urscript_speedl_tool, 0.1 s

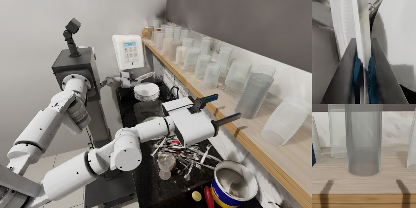R 215 277 359, 94 -11 32, 32 0 -95, 93. L -214 747 1433, 78 32 54, 15 74 -65, 4. Camera 1083, 0 60 80, 100 0 0

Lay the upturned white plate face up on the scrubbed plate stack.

speedl(in_tool([0.000, 0.000, 0.000, 0.00, 0.00, 0.00]), a=5) # right
rq_move(0) # right
speedl(in_tool([0.059, 0.027, -0.028, 0.09, -0.13, 0.27]), a=5) # left
rq_move(255) # left
